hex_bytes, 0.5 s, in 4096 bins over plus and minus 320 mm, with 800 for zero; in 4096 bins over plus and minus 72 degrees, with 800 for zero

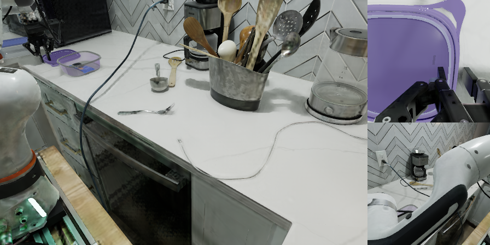R -671 415 1124, 0 100 0, -65 0 -76, 30. Camera 430, -1 58 81, 100 2 0

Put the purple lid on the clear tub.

800800800800800800A8E
